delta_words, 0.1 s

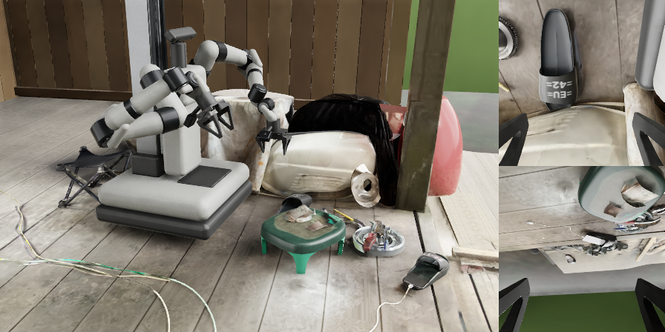R -78 432 1516, 54 82 -19, 36 -2 93, 89. L 100 627 1893, 4 100 1, -92 3 40, 89. Camera 912, 0 34 94, 100 0 0

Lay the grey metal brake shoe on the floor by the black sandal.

L right 2 down 3 near 32 tipaway 1 cw 4 tipright 2 close 1
